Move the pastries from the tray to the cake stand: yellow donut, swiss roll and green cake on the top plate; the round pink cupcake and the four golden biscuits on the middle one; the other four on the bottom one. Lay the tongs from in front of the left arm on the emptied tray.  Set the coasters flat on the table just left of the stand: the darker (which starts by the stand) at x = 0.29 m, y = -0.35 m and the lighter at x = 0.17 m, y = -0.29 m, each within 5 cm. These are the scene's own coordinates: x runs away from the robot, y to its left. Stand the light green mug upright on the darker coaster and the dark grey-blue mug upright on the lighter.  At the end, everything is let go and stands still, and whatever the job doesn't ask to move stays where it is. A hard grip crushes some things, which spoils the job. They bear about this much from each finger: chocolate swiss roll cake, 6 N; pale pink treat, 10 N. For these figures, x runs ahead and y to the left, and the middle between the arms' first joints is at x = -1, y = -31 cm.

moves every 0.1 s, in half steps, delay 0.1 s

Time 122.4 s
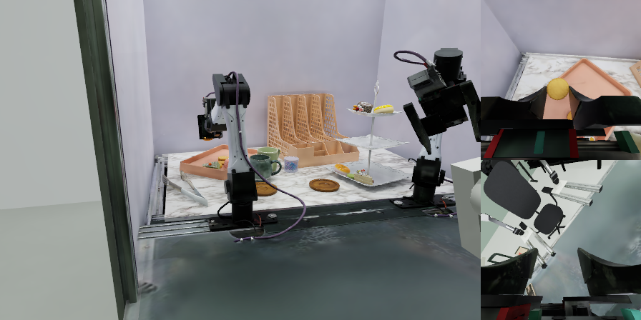C518 R610549422461534415427545551088 L464590608474526593596497527046

L685470423497568503490
L689458422501570504490
L687446424505572503490
L686448421505572503490
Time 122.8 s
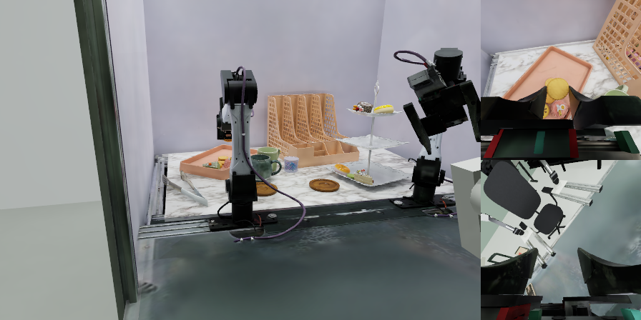C518 R610549422461534415427545551088 L490588597503529596600496498046

L685454417505572503490
L684460413503570503490
L685446417507570502490
L682428422511570501490
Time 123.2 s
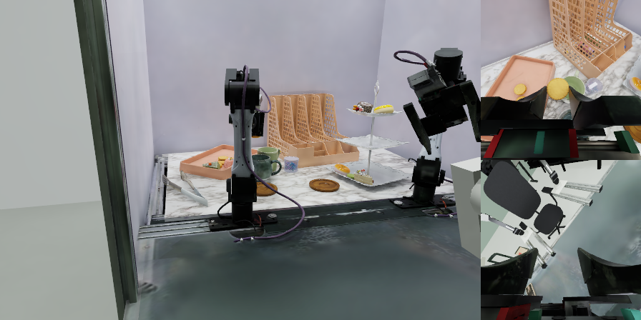C518 R610549422461534415427545551088 L517582586536526590593497464046

L681444422504570501490
L679462423500568502490
L680456420502568501490
L680444418506568500490
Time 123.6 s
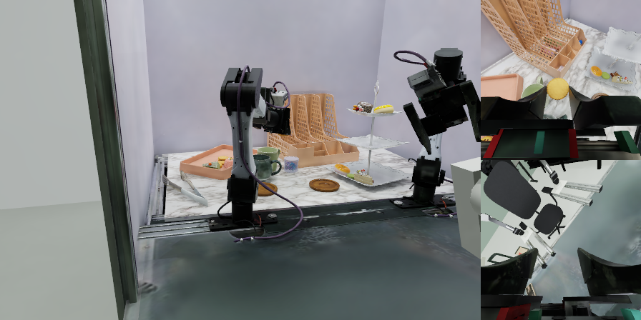C518 R610549422461534415427545551088 L545577575564525572575497434046

L677438417508568500490
L673434418508568500490
L668440423508564500490
L664446430506558500490
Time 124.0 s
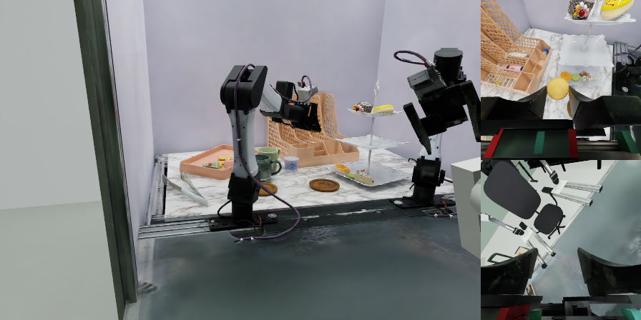C518 R610549422461534415427545551088 L573571563585523547549498413046

L651464454506544499490
L640480475504530499490
L619494499502518500490
L607496515504508499490
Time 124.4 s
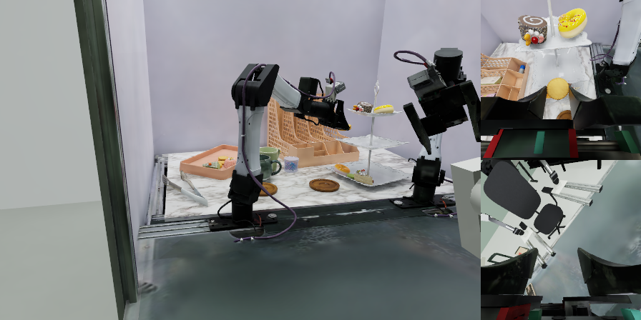C518 R610549422461534415427545551088 L597569557594523527528499404046

L579508519504500499490
L560520518502498500490
L540528513
L534526512503496497490
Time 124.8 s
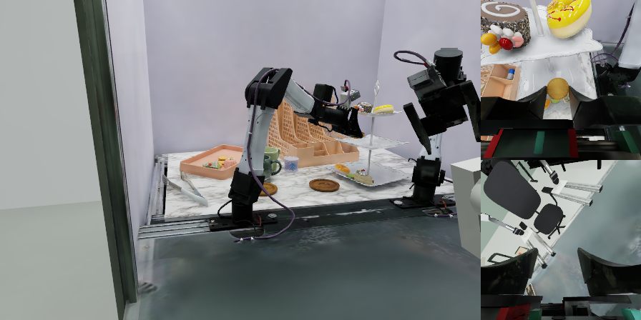C518 R610549422461534415427545551088 L609578558594526523524497403046

L530508511505496495490
L527498508506498492490
L519490503504498493490
L515486502503498495490
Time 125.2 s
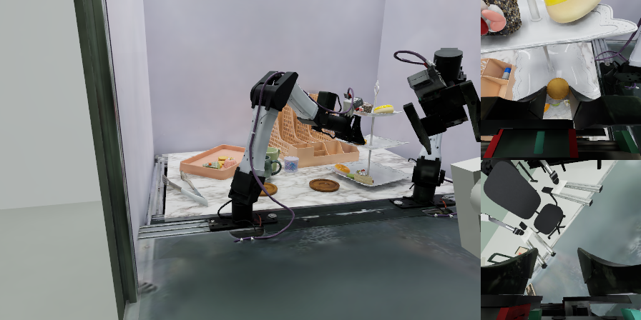C518 R610549422461534415427545551088 L612583559593526524525498403046

L510484500
L508484498
L508484498
L508484498
